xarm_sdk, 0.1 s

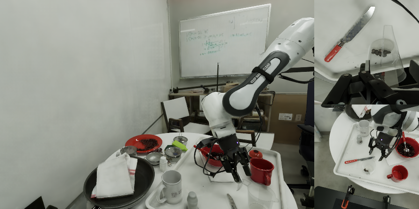R 416 -7 104, -47 24 -85, -42 -91 -3, 60. Camera 392 564 534, 56 -79 -25, -83 -56 -7
arm.set_servo_cartesian([416.1, -7.1, 103.9, -178.2, 31.9, -24.1])
arm.set_gripper_position(614)

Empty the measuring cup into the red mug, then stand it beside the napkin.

arm.set_servo_cartesian([415.0, -7.6, 85.3, -180.2, 29.8, -25.0])
arm.set_gripper_position(609)
